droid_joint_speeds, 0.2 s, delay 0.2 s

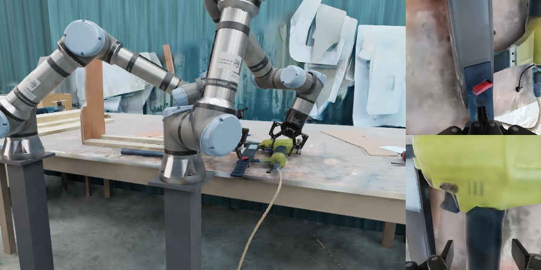R joints -119 -106 -116 -65 105 -38, 342 -618 39, -12 36 -92, 8 -92 -38, 72. L joints -153 -139 -70 -42 71 -62, 179 -496 51, -16 -42 -89, -5 -90 43, 0. Camera -825 -745 328, 91 35 -20, 36 -93 0

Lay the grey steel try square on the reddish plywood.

[0.07, 0.14, 0.25, -0.32, -0.01, 0.14, 0.18, 0.15, 0.64, -0.85, 0.16, -0.05, 0.15, 0.54]
